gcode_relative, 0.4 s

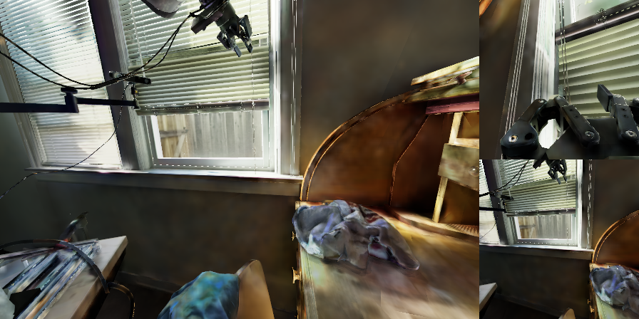R 600 405 593, 63 42 -66, -56 83 -1, 51. Camera 409 -276 316, 21 96 -20, 97 -22 -6

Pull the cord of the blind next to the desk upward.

G91 G1 X-43.9 Y-29.1 Z4.0 A0.1 B0.2 C0.0 S87.7
